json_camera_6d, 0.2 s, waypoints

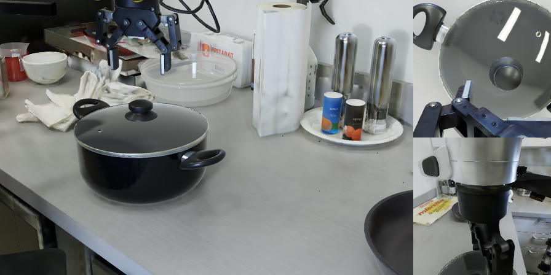R -117 -114 951, -2 91 40, -96 -12 24, 88. Camera 504, 0 -91 -41
{"arm": {"position": [-0.117, -0.114, 0.951], "rotation": [-0.270, 0.385, -0.883, -0.963, -0.122, 0.241], "gripper": 0.088}}

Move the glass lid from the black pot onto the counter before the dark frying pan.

{"arm": {"position": [-0.117, -0.117, 0.965], "rotation": [-0.265, 0.392, -0.881, -0.964, -0.114, 0.239], "gripper": 0.088}}
